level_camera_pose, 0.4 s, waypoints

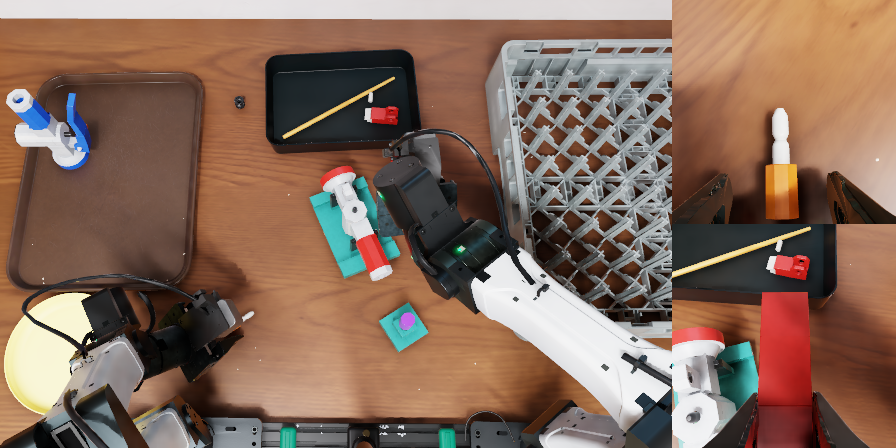R 95 735 321, -8 69 71, 99 -1 12, 23. L -172 883 144, 59 71 38, 54 1 -84, 44. Camera 898, 0 94 34, 100 0 0
R524684330492569571599499512023 L457721286559571538554501416044

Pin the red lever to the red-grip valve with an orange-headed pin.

R524684330492570571599499513013 L457721286559571538555499416035
